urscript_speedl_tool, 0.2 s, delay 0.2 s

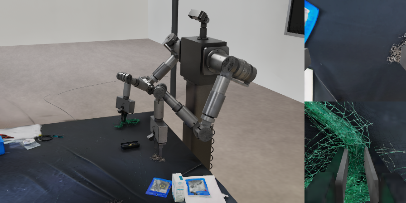R -201 847 1935, -13 98 -12, -68 0 74, 13. L 29 755 1356, -2 100 -4, -27 3 96, 75. Camera 872, 0 34 94, 100 0 0

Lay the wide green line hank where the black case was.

speedl(in_tool([0.005, -0.011, -0.011, -0.01, 0.02, 0.00]), a=5) # right
rq_move(160) # right
speedl(in_tool([0.046, 0.237, 0.066, -0.08, -0.01, 1.84]), a=5) # left
rq_move(115) # left
